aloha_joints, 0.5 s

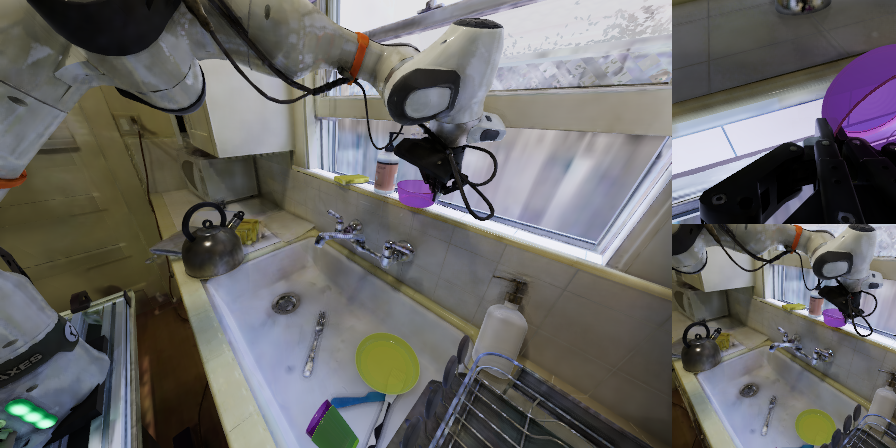R joints 2 44 -34 -68 47 120 -30, 791 -221 306, 38 17 -91, 13 96 23, 4. Camera 239 -460 499, 58 67 -46, 76 -65 1
[0.028, 0.764, -0.586, -1.189, 0.812, 2.089, -0.532, 0.05]

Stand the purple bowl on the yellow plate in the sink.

[0.019, 0.775, -0.583, -1.169, 0.812, 2.078, -0.526, 0.00]
